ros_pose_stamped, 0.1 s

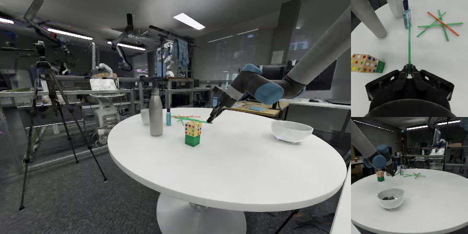R 610 62 85, 48 27 -84, 36 -93 -9, 7. Camera 175 566 270, 81 -52 -26, -54 -84 1
pose: {position: {x: 0.6103, y: 0.0618, z: 0.0848}, orientation: {x: -0.944, y: -0.165, z: -0.271, w: 0.093}}
gripper: {position: 0.0072}

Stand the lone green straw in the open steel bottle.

pose: {position: {x: 0.6053, y: 0.0429, z: 0.1681}, orientation: {x: -0.965, y: -0.048, z: -0.215, w: 0.141}}
gripper: {position: 0.0000}
